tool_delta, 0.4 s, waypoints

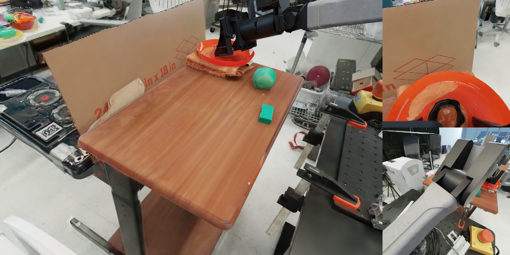R 131 301 739, -59 46 66, 75 1 67, 74. Camera 351, 4 64 76, 100 -7 0

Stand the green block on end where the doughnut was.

R549495458496501506500
